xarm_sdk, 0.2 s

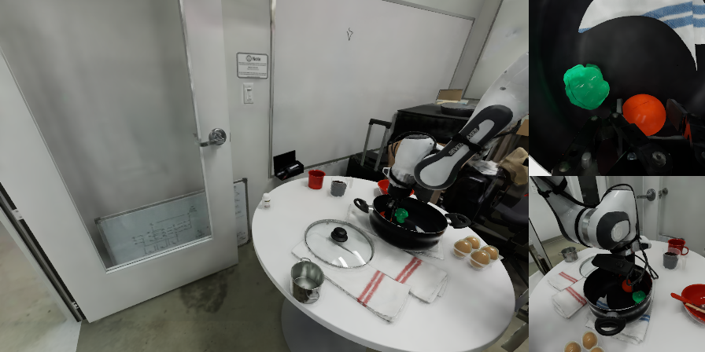R 591 -113 44, -1 0 -100, -17 99 0, 55. Camera 334 707 582, 72 -53 -45, -59 -81 1
arm.set_servo_cartesian([591.5, -112.6, 44.4, -179.9, -0.7, -170.3])
arm.set_gripper_position(558)

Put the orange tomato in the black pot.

arm.set_servo_cartesian([591.0, -110.6, 45.5, -179.8, -0.2, -169.8])
arm.set_gripper_position(691)
